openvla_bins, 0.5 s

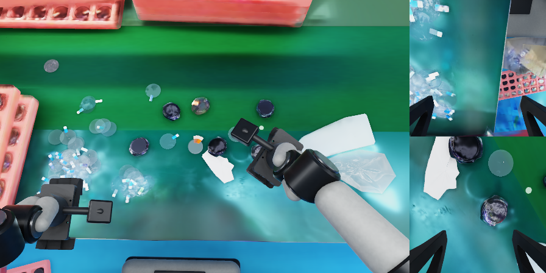R 133 48 716, -19 7 98, 56 -81 17, 68. L -282 170 673, 2 33 94, -2 94 -33, 89. Camera 794, -2 -32 -95

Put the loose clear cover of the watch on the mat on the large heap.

134 113 135 135 124 147 196 138 114 136 129 130 133 139
